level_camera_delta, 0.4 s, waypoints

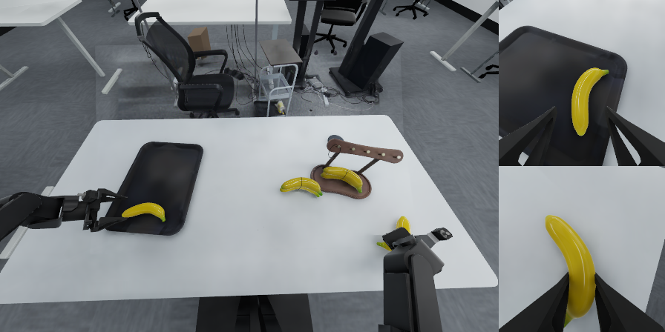R 501 593 45, 49 85 21, 42 -1 -91, 34. L -439 549 152, 67 69 26, 35 0 -94, 73. Base. Camera 626, 0 86 51, 100 0 0

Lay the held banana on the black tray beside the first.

R492457507503476492466 L530475509507505500502 B500500500
